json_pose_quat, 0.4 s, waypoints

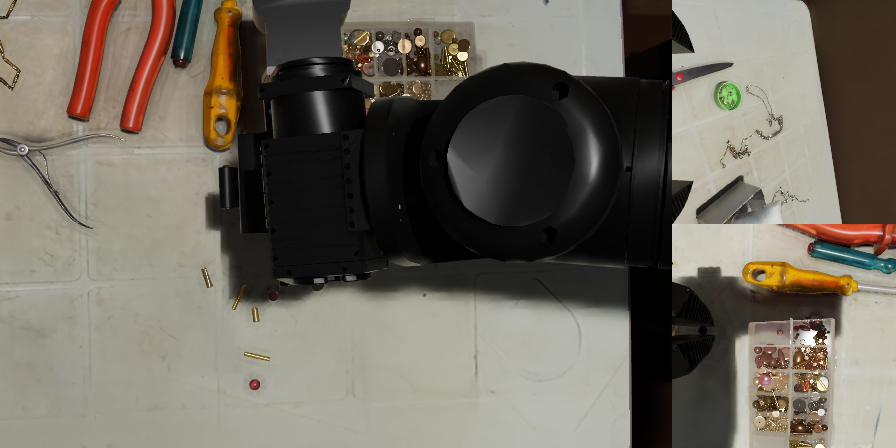R 328 -40 47, -1 0 -100, 7 -100 0, 6. L 471 339 155, 79 -21 -58, -27 -96 -2, 94. Camera 311 -3 727, -1 -9 -100, 0 -100 9
{"right": {"position": [0.328, -0.040, 0.047], "rotation": [0.002, 0.999, 0.034, -0.007], "gripper": 0.006}, "left": {"position": [0.471, 0.339, 0.155], "rotation": [0.054, 0.881, -0.123, 0.454], "gripper": 0.094}}

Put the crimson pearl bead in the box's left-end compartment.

{"right": {"position": [0.374, -0.039, 0.037], "rotation": [-0.002, 1.000, 0.031, -0.003], "gripper": 0.000}}
